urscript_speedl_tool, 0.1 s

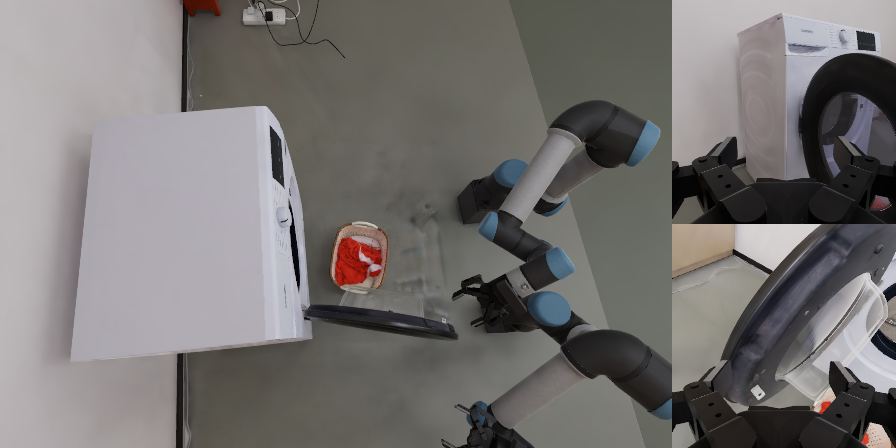R 367 1104 74, -73 56 -39, -59 -22 78, 85. L 301 1095 -218, -89 3 46, 46 0 89, 85. Camera 1712, 0 96 29, 100 0 0

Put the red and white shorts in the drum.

speedl(in_tool([-0.137, 0.219, 0.069, -0.03, -0.24, 0.22]), a=5) # right
rq_move(0) # right
speedl(in_tool([0.000, 0.000, 0.000, 0.00, 0.00, 0.00]), a=5) # left
rq_move(0) # left
